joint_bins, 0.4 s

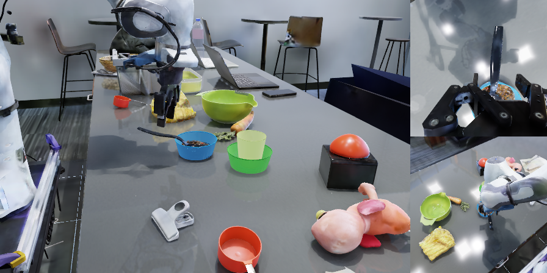R joints 9 -10 -4 -147 5 132 32, 409 55 99, -11 7 -99, 50 86 0, 63. Camera 265 -880 435, 25 89 -38, 96 -26 1

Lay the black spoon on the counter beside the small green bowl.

129 137 128 124 131 141 126 137
